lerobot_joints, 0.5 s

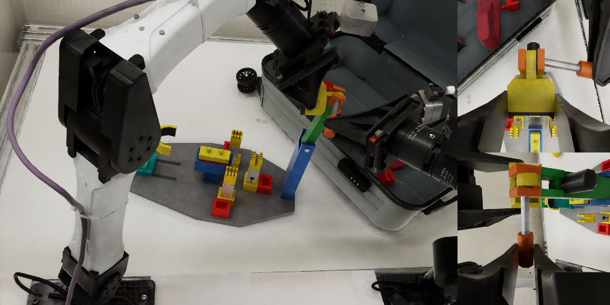R joints 70 41 43 -21 34 88, 156 -59 287, 79 55 -26, -8 -34 -94, 16. L joints -43 103 116 -70 42 46, 229 -38 293, -16 -76 -63, -98 20 0, 46. Camera -252 190 710, 63 -15 -76, -8 -99 13
{"right_j1.pos": 69.8, "right_j2.pos": 41.0, "right_j3.pos": 43.0, "right_j4.pos": -20.9, "right_j5.pos": 34.0, "right_j6.pos": 87.8, "right_grip.pos": 18, "left_j1.pos": -43.1, "left_j2.pos": 103.4, "left_j3.pos": 115.6, "left_j4.pos": -70.0, "left_j5.pos": 41.6, "left_j6.pos": 45.7, "left_grip.pos": 53}

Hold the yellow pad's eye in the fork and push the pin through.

{"right_j1.pos": 71.3, "right_j2.pos": 40.9, "right_j3.pos": 43.0, "right_j4.pos": -21.2, "right_j5.pos": 36.5, "right_j6.pos": 88.2, "right_grip.pos": 0, "left_j1.pos": -43.1, "left_j2.pos": 103.4, "left_j3.pos": 115.6, "left_j4.pos": -70.0, "left_j5.pos": 41.6, "left_j6.pos": 45.7, "left_grip.pos": 2}
